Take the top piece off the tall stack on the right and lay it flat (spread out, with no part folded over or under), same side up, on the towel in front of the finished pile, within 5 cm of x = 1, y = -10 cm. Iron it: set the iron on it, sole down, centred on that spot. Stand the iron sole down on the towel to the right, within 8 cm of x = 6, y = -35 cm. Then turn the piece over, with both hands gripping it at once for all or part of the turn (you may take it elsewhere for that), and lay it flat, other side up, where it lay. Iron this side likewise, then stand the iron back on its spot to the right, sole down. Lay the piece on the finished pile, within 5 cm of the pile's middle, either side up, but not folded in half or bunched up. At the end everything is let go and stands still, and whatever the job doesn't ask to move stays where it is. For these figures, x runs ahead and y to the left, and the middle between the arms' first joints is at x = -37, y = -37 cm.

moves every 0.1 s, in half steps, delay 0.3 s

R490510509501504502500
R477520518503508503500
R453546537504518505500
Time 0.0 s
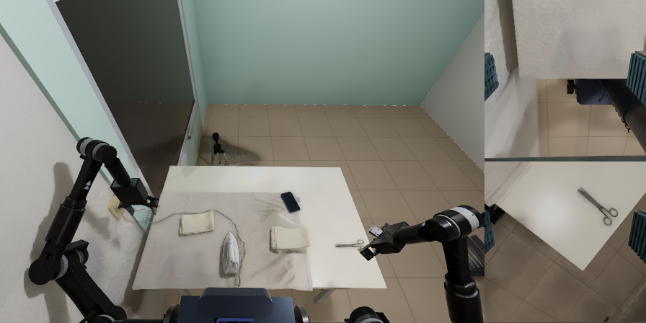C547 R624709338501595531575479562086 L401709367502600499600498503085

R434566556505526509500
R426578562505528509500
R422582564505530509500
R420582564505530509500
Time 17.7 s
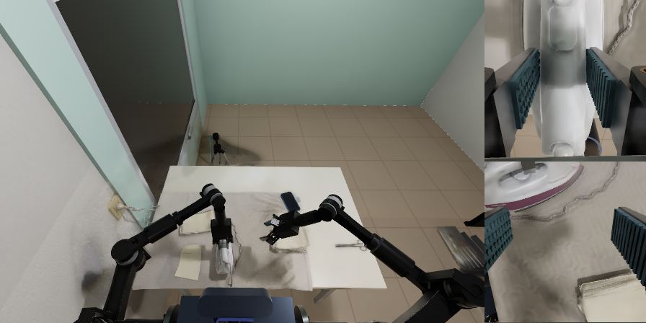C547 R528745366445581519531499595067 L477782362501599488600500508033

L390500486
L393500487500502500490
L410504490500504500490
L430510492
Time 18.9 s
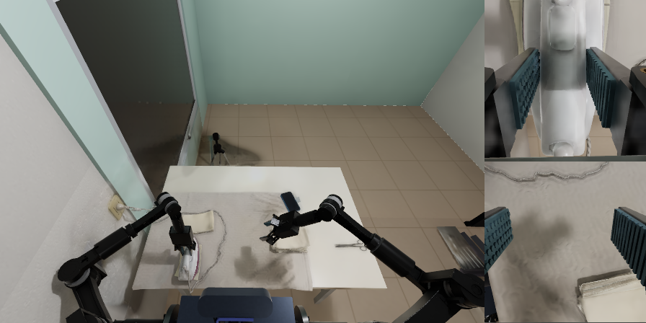C547 R528745366445581519531499595067 L433788356500599488600500502033

hold
hold
hold
hold
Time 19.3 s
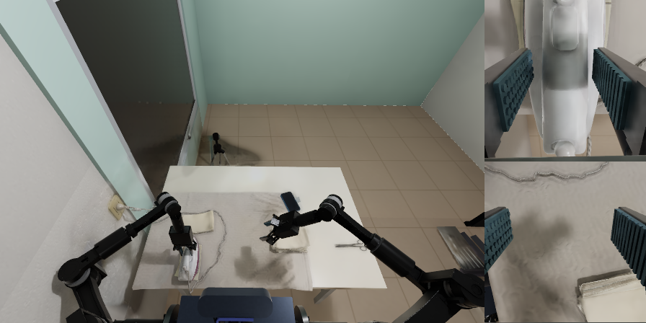C547 R528745366445581519531499595067 L433788356500599487600500501043

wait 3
L500500500500500500460
L500500500500500500460
L500500500500500500468
L500500500500500500468
L500500500500500500468
L513486500500498500490
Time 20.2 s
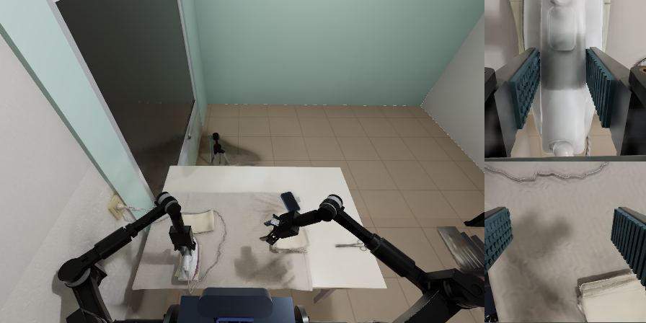C547 R528745366445581519531499595067 L433788356500599487600500501032

L525472500500496500490
L564482502502490499490
L598498503502482499490
L614502507501482497490
L614502508499482498490
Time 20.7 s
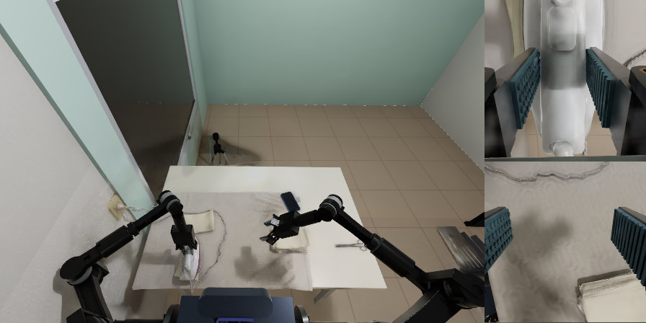C547 R528745366445581519531499595067 L437786356500599487600501505032

L614500513500480500490
L614500519500482500490
L613500524500482500490
L614500525500480500490
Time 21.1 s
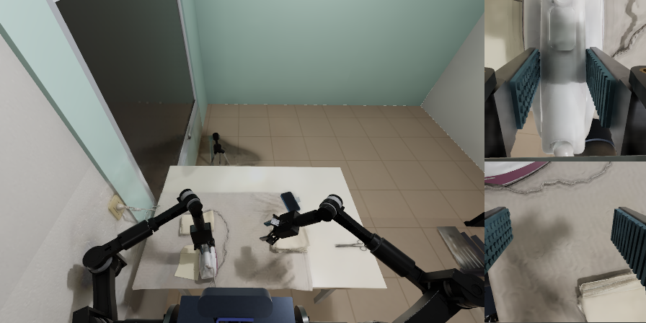C547 R528745366445581519531499595067 L461786358502599488598500520032

L601500524500482500490
L587500520500486500490
L537504509500520500490
L490508501499552498490
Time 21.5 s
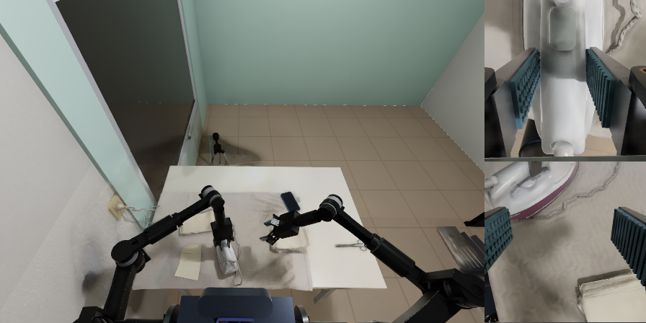C547 R528745366445581519531499595067 L484786364504599489594500535032

L477512501500540500490
L484516501500524500490
L494510500500512500490
hold
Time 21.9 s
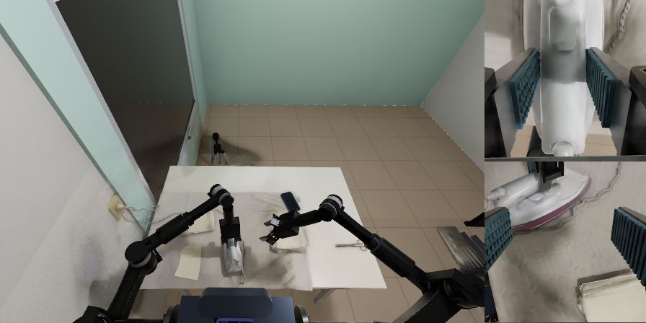C547 R528745366445581519531499595067 L489787366502599488599500517032

hold
hold
L500500500500500500524
L500500500500502500524
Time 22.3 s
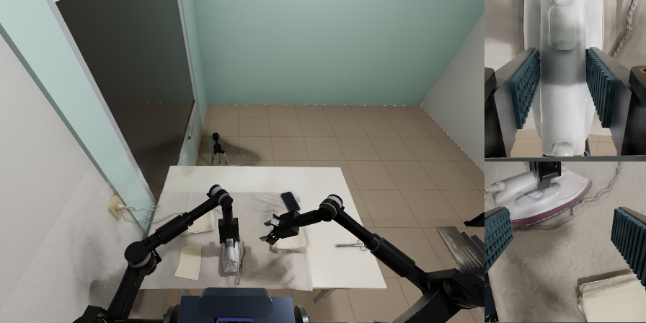C547 R528745366445581519531499595067 L488788366501599488600500509032

L500500500500500500523
L500500500500500500509
hold
hold
hold
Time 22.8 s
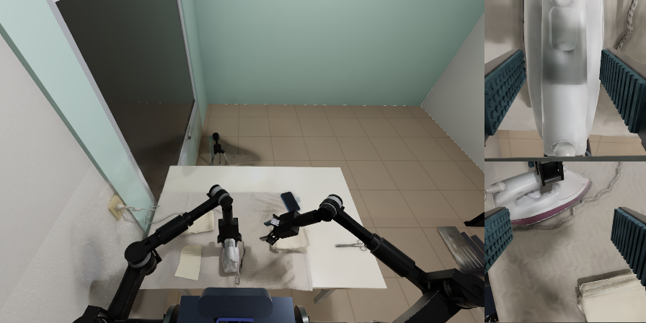C547 R528745366445581519531499595067 L488788366501599488600500509054

L500476500
L500450500
R482502496 L483434506502486499500
R463506489501498502500 L468426511503474501500
R425514476501494504505 L437450521506448504512
R394522468502492506505 L411478530510424505512
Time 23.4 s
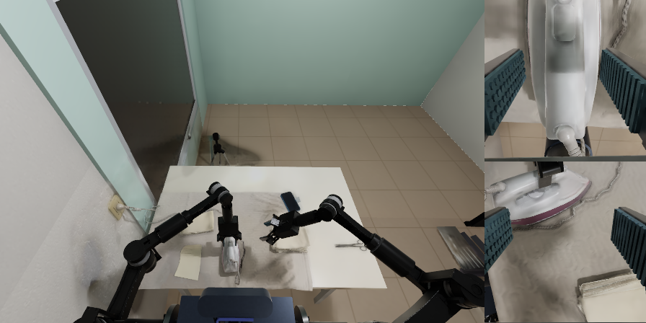C547 R528745366445581519531499595067 L487782366501599488599500510054

R380526462502492506506 L401496531510420505517
R377528461500492506500 L398504530510420505511
R377534459502490506505 L394522524511422513512
R379540458503490508500 L391538519511424520508
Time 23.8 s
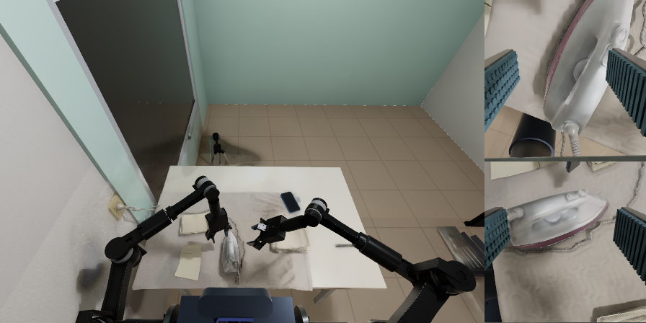C547 R510749360441579517528500596071 L473773370502600494584501554064

R382548457502492506505 L397554513509432522509
R387556457499494504500 L404564509508438523507
R391564456501492504505 L423558502504450520507
R393570457501494502500 L437548502503460516506
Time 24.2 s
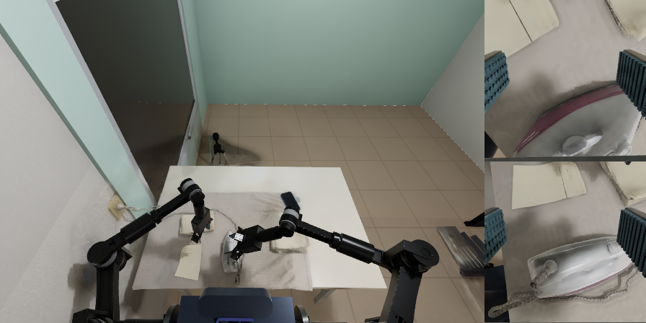C547 R484756352436576515522500597074 L450779376492600502539501592075

R395572457501494502505 L460530501503474509505
R396574454501494504500 L477518501502488506500
R406570457499496504500 L489508499501494504500
R413564459499496503500
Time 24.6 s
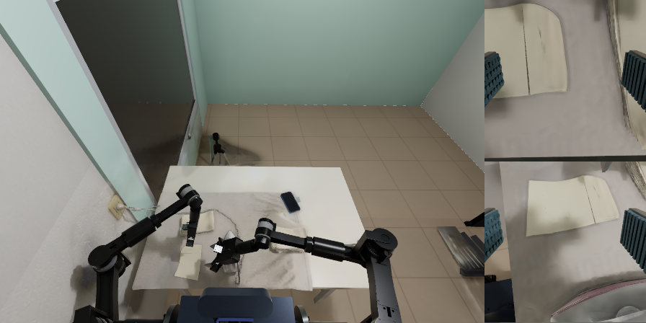C547 R461770345434574513519500598078 L435790376478598500503501600080

R430552468501496502500
R449538479
R468522485
R484510490
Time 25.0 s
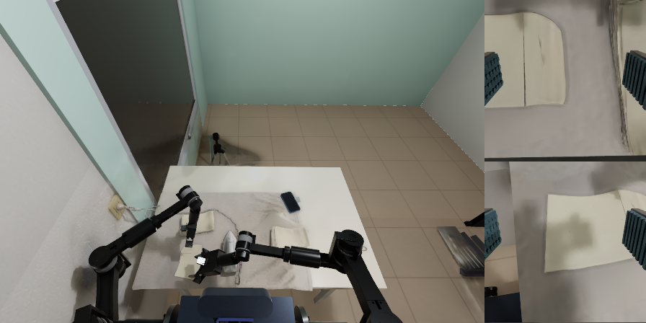C547 R442784337432573511516500599080 L432792376476597500499500600081

R494504496
hold
hold
hold
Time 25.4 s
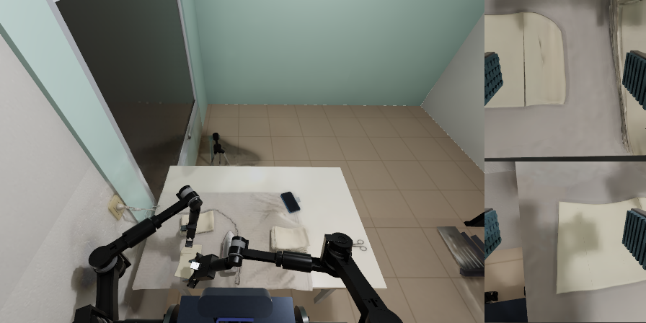C547 R436789335432572511515499599080 L432792376476597500499500600081

R496520501498498501483 L506518500499500498480
R494540500498500501483 L512538498499500498480
R492558501498502501460 L515552495499500498460
R490566501501500502471 L517560494499500498469
R493558498500500500476 L511552496499500498477
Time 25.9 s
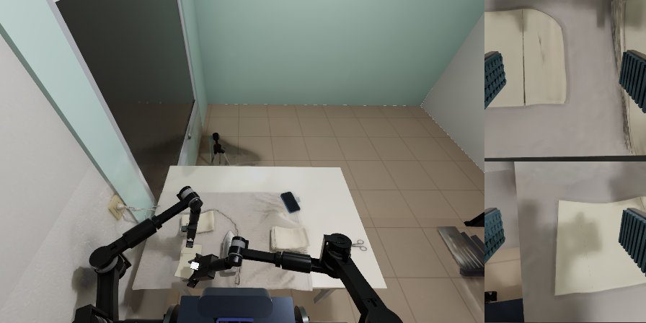C547 R436792335432572511515500599067 L433794376476597500499500600068

R497546499500502500495 L506540498499500498494
R497534499 L502532499
R499528498 L502526499
R499514498 L500514500
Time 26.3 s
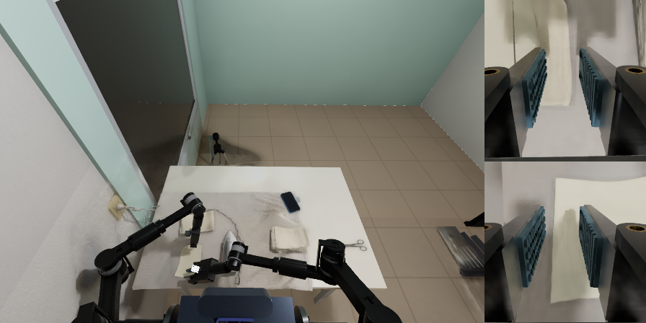C547 R434804335431572511515500599024 L436805375478597499499500600024

hold
hold
hold
hold
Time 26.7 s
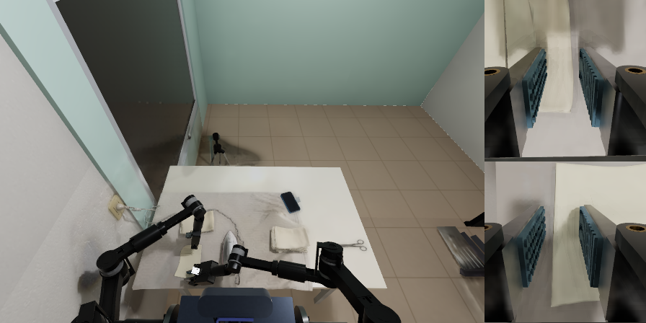C547 R434808335431572511516500599024 L436810375478598499498500600024

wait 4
L500506500
L500508500
R500502500500500500476 L500506500500500500476
R500502500500500500476 L500504500500500500476
R500500500500500500488 L500502500500500500487
R500500500500500500493 L499500498500500500492
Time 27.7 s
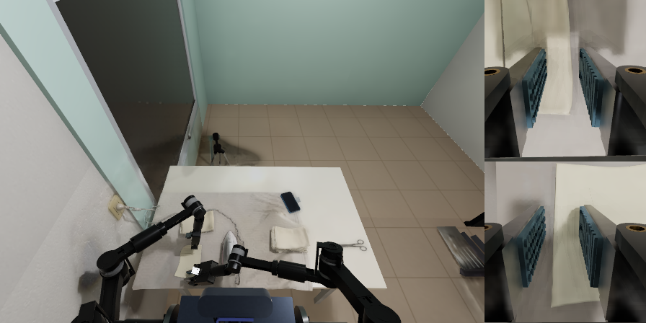C547 R434808335431572511516500599018 L436811376478598499499500600019

R500500500500500500493 L500500500500500500492
R500500500500500500493 L502500499500500500492
hold
hold
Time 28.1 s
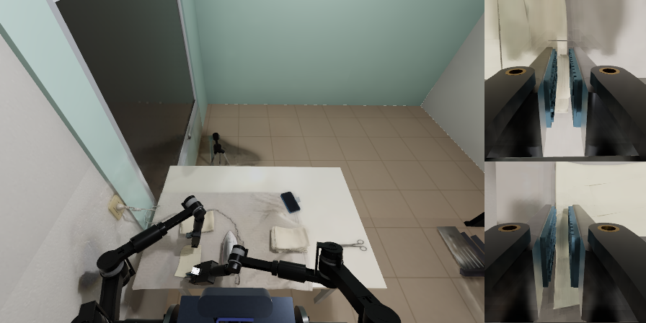C547 R434808335431572511516500599008 L436811376478598500499500600008

hold
L500502500
L500500500
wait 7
R500490519506500498493 L501476502
R502480537514500497493 L499450504
R503472560518500496493 L500428506
R504470577520500496493 L500416506
R501470580520500498493 L501408515
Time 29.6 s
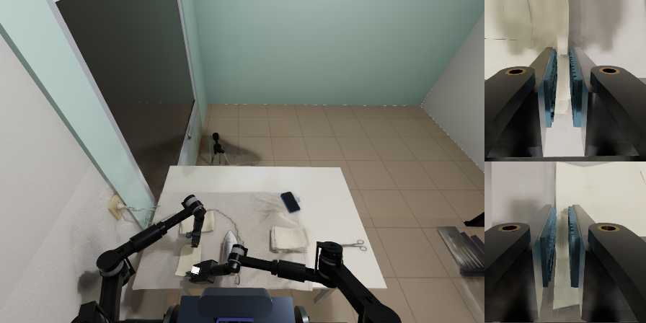C547 R434807338432572513516497599008 L436808376478598499499500600008

R502474582520500498493 L501406521
R500472584520500496493 L502406525501502502492
R502472582518500496493 L501406527501504502492
R501476571516502499493 L502412525
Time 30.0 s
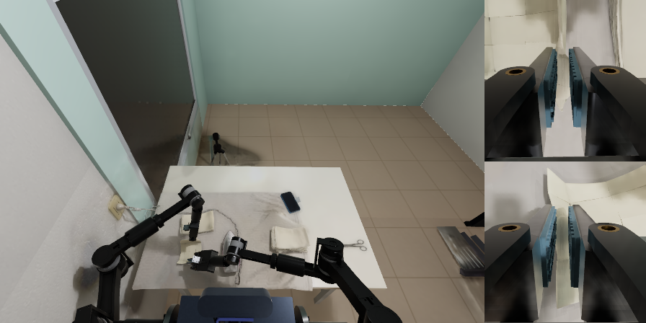C547 R434802353433571524516482597008 L436790378478598499499500600008

R501480561515502499493 L501422523500504500492
R500486538508500499515 L501446516
R501492521504500499515 L503470508
R501496508502500499513 L501482504497500499492
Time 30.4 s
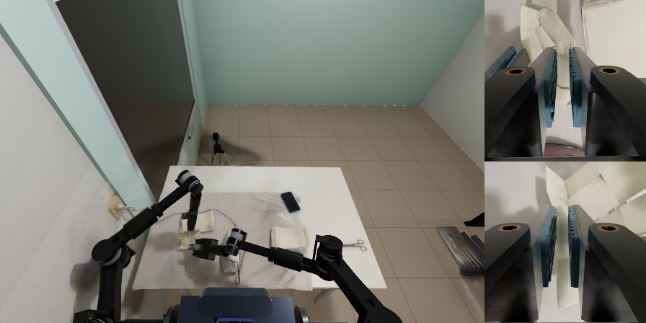C547 R435797370435568533516469594008 L436770383477597500501500600008

L499486504494500500492
R518486496 L499488504490500501492
R535470492 L502486506489500499492
R565448493502500499506 L503488503494500500492
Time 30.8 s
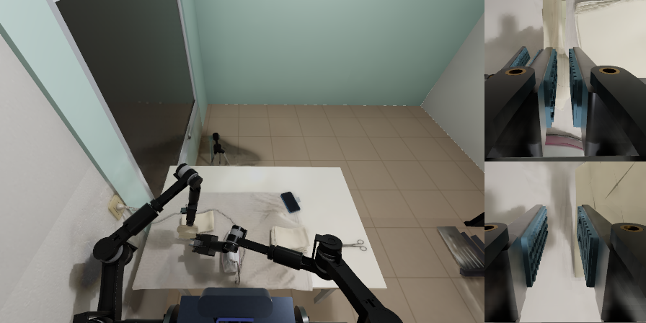C547 R435795374436568536516466593021 L436764385477597499502502600008

R587430488502500499506 L501492502496500499492
R590420481496500499511 L500512475494500500492
R594418484491504499508 L500528449492500501492
R592412478481506500516 L499542429489502499492
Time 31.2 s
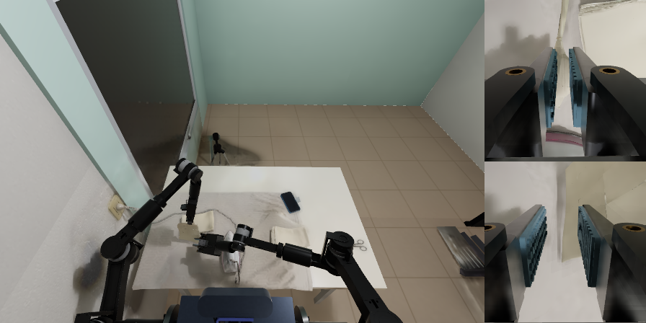C547 R444786371435567535515466593024 L437761386477597493502508600008

R592408472473508501512 L495552415487500500492
R595408475469510502519 L495560415494500500492
R597412476468508500513 L497566421
R607426486474510498516 L498572423506502500492
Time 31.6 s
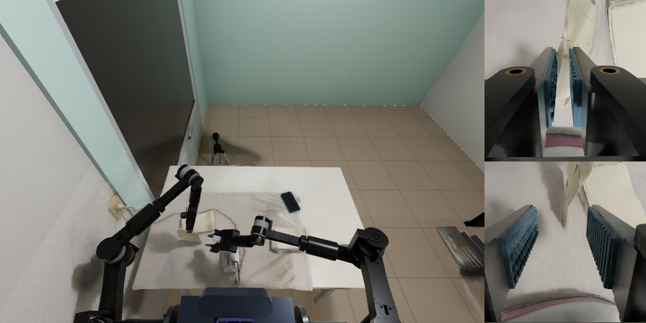C547 R464769365436571529518477596038 L437768374477596486502514599008

R618438493478510499510 L495574428510502499492
R626460507489508497510 L497576434527502499492
R630474516496508495506 L496580438546500499492
R626486519498508494507 L496568432542502499492
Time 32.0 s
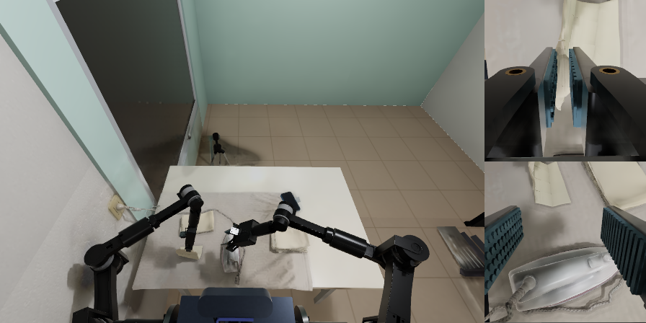C547 R486752360439577517524497597057 L436782356477597488502513599008

R621492521499508496505 L495554428529502499492
R597496520499506496505 L498536442513502500492
R577498517 L499522458500502500492
R547498508499502498500 L500512481
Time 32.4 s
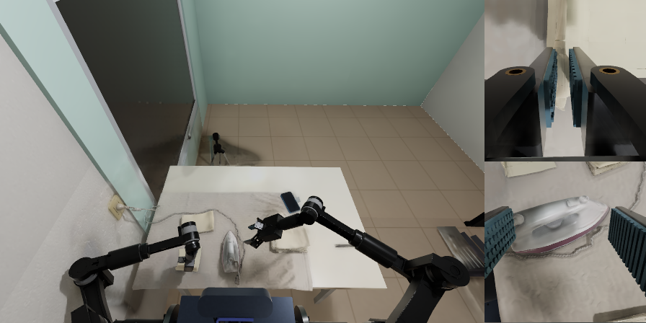C547 R513747363442580517528500596065 L436798342477596515501485599008

R525498506 L499504496
R509498503
hold
hold
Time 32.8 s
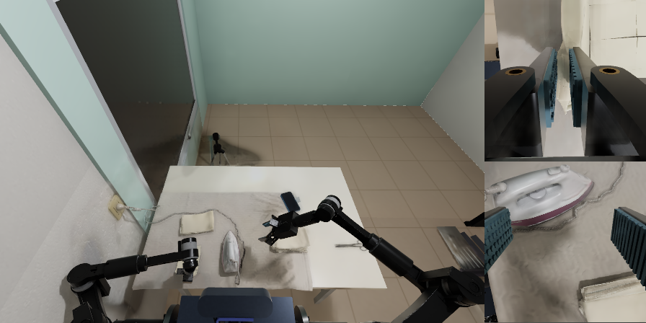C547 R527747366444581518530500595067 L435802334478596518502482598008

hold
hold
L500500500500500500516
L502500499500500500516
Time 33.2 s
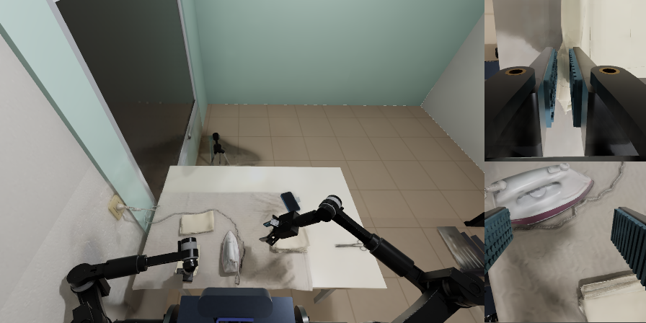C547 R528747366444581518530500595067 L435802335478596518502482598008

L500500500500500500514
L500500500500500500505
hold
hold
hold
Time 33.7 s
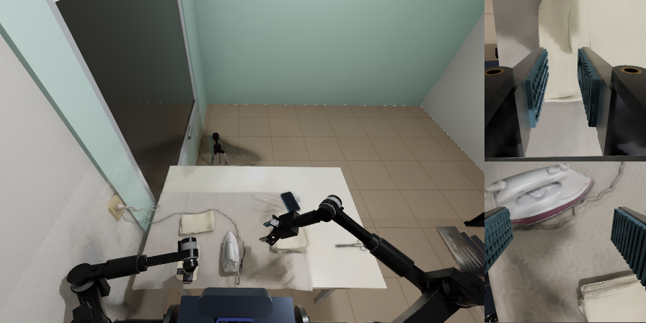C547 R528747366444581518530500595067 L435802335478596518502482598021

L504476505489506499500
L508454510481510500500
L523428532475526500509
L542408543466542499509
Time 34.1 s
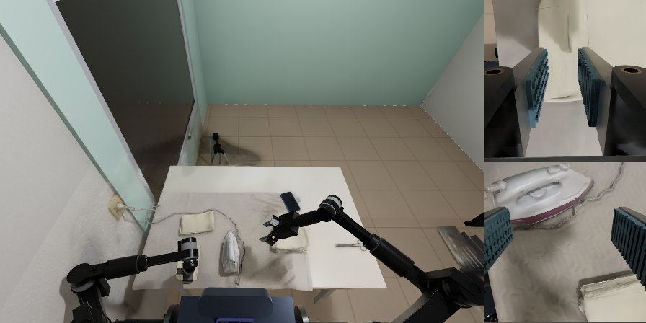C547 R528747366444581518530500595067 L435801335478596516503484599021

L561410558468552498521
L576420563472562497517
L583430565476562497526
L587436566476562497518
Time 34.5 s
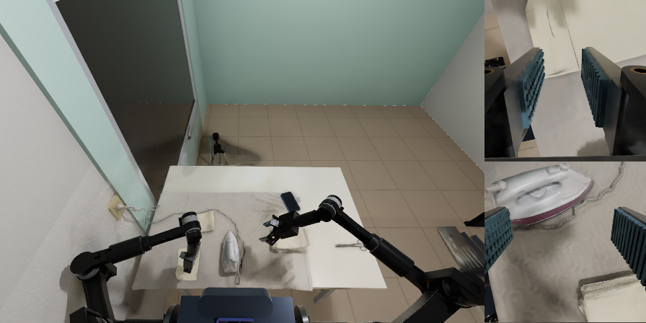C547 R528747366444581518530500595067 L442785342480598500529506596030

L595448565491566490522
L601458570504570482514
L596466567509568482518
L595472565509562482513
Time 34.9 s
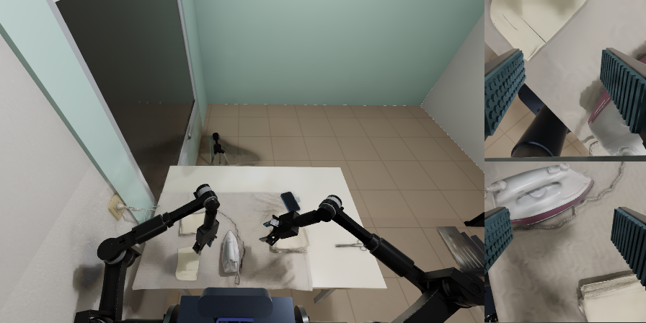C547 R528747366444581518530500595067 L459771357481598492571519567057

L576482553506548485514
L561486539505536490509
L540490525504524492507
L521496514503512495505
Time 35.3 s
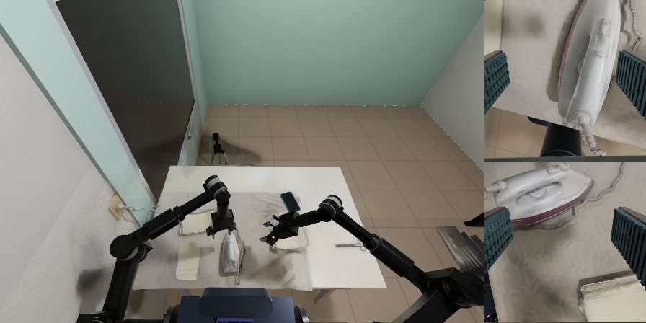C547 R528747366444581518530500595067 L479764371493600504597506524075

L510498505
hold
hold
hold
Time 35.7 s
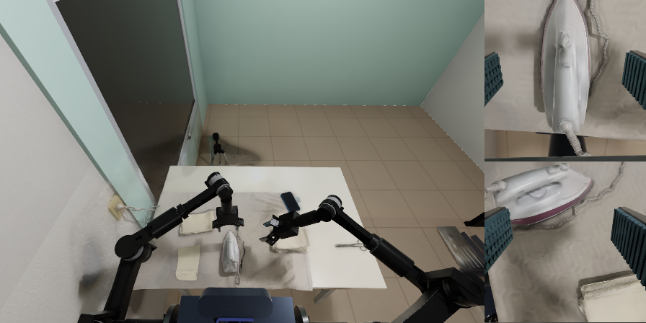C547 R528747366444581518530500595067 L487763376499600507600501509080

hold
L502528487491500499492
L503554472483500499492
L504576463477498499476
L507588458472498497482
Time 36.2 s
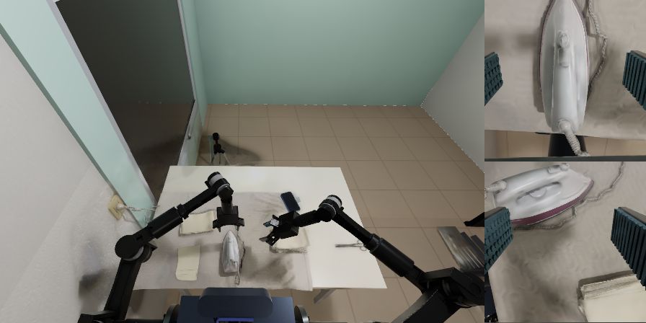C547 R528747366444581518530500595067 L487763375499600506600500509081

L505580471482500497490
L503568484
L500552494
L499542498
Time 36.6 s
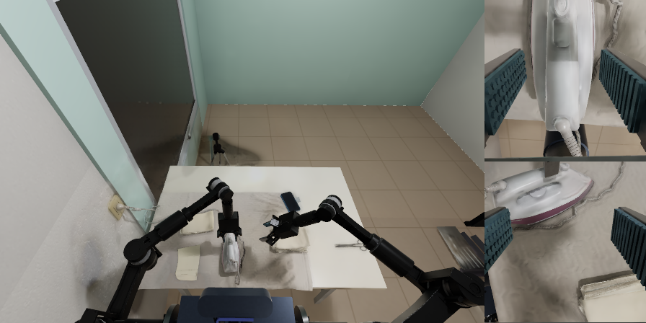C547 R528747366444581518530500595067 L488779368501599489600500509053

L500522500498500501460
L500506500498500501460
L500500500500500500460
L500500500500500500468
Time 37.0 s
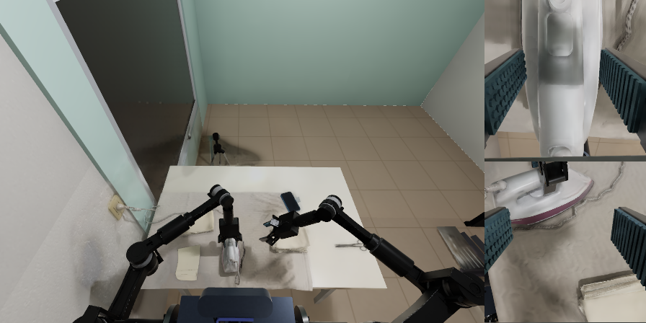C547 R528747366444581518530500595067 L488790367501599488600500509048

L500500500500500500468
L500500500500500500467
hold
hold
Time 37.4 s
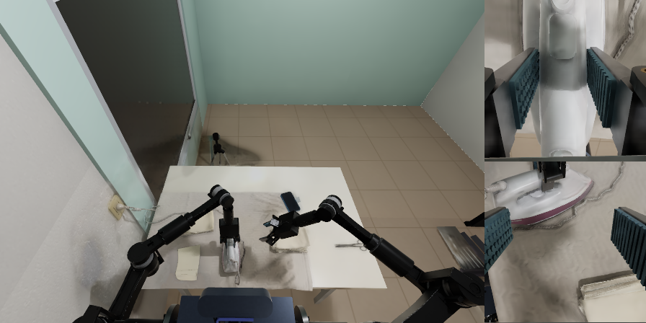C547 R528747366444581518530500595067 L488790367501599487600501509033

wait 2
L492480494
L484460489
L456464487
L432472485
L406484485500502500490
L391496483
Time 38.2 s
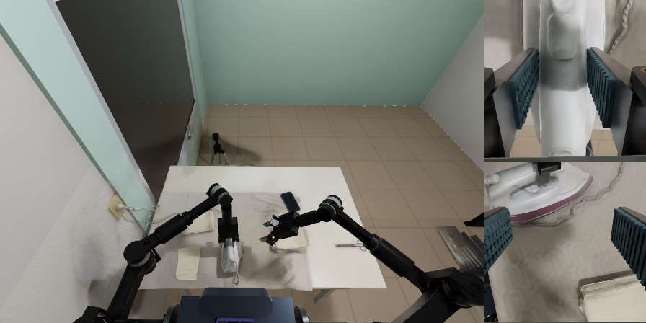C547 R528747366444581518530500595067 L486785365501599487600500508033

L387500483500502500490
L386498485502502499490
L387498485502504499490
L389498484
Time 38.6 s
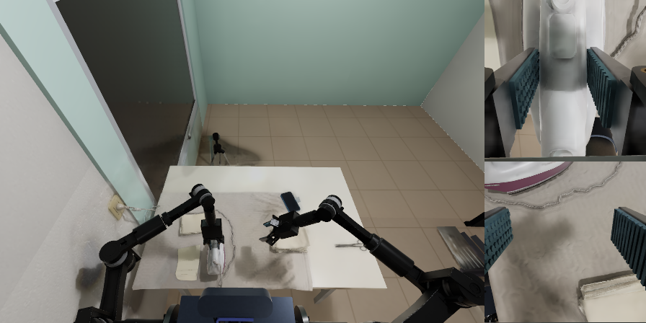C547 R528747366444581518530500595067 L466783361501599488600500507033

L411506487
L431512489500502500490
L455520492
L471526495
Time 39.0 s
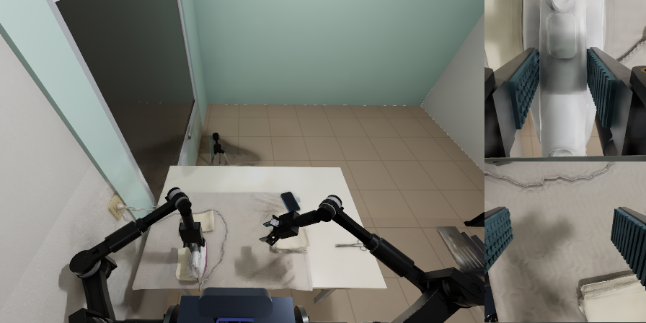C547 R528747366444581518530500595067 L443783358500599488600500504033

L482528497500502500490
L487526498
L493514498500502500514
L498504501500502500513
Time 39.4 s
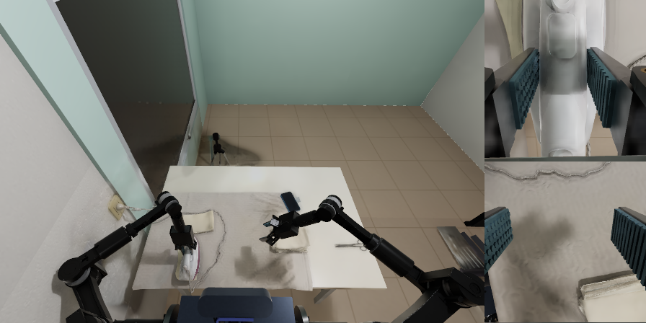C547 R528747366444581518530500595067 L434787356500599488600500503033

L500500500500500500513
L499500498500500500507
hold
hold
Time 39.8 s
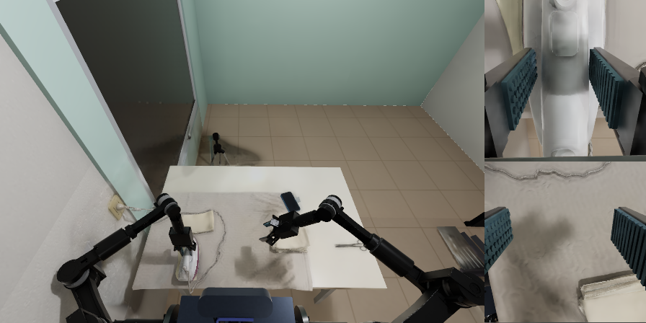C547 R528747366444581518530500595067 L433790356500599489600500501040

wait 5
L500500500500500500460
L500500500498500501460
L498500501498500501468
L500500500500500500468
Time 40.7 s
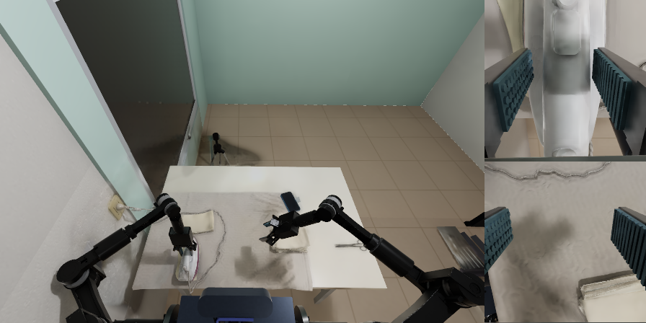C547 R528747366444581518530500595067 L433790356501599489600500502038

L500500500500500500467
L513486500
L527472499500496500490
L564482502500488500490
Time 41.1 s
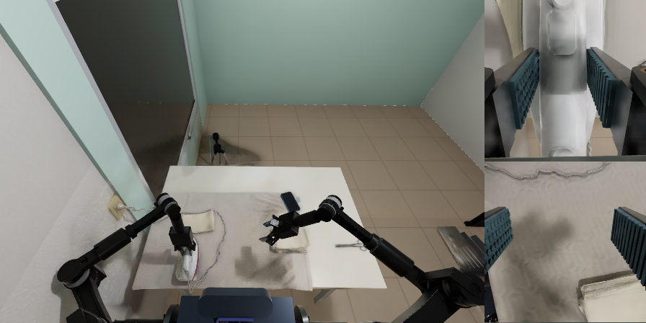C547 R528747366444581518530500595067 L433790356501599488600500502033

L598496503500482500490
L614500507500482500490
L616502508498482501490
L616502514499482498490
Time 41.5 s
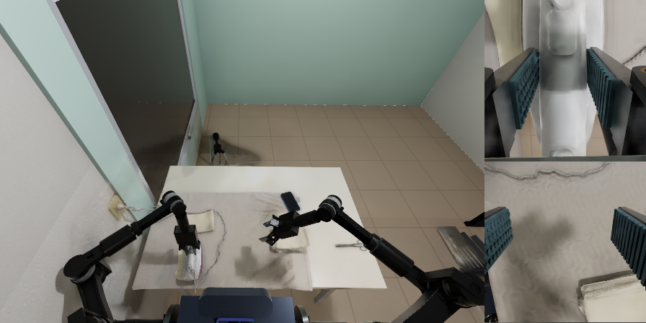C547 R528747366444581518530500595067 L442787356500599488600501509033

L616500519499482498490
L616500525500480500490
L616500527500480500490
L601500525500484500490
